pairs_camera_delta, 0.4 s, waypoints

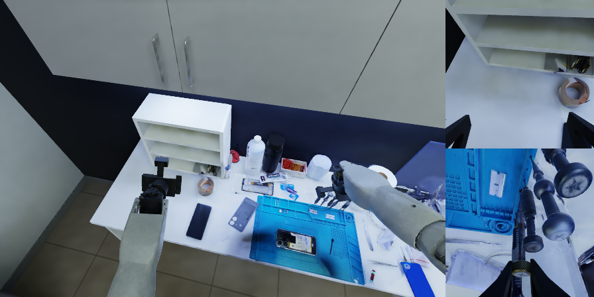R 520 214 956, 34 60 73, 1 -78 63, 16. L -220 111 837, -7 -23 97, 99 9 9, 89. Base. Camera 1002, 0 -64 -77

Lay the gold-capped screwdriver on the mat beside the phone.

R: position x=-1 y=-3 z=-6 rotation rx=+0.1 ry=-0.1 rz=-0.3 grip=-13 | L: position x=+0 y=+0 z=+0 | base forward=+0 left=+0 turn_left=+0.0
